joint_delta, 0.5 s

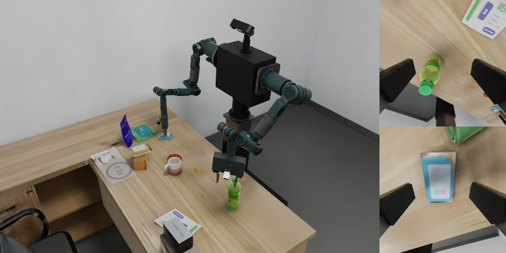R joints -96 74 92 -116 17 109 33, 336 -368 55, 0 0 -100, -47 -88 0, 80. L joints -112 -105 92 -112 16 132 -36, 437 407 236, 4 -2 -100, 64 -77 4, 80. Camera 1261 1296 1383, -46 -68 -56, -83 56 0

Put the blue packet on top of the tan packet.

R496504483549489445494492
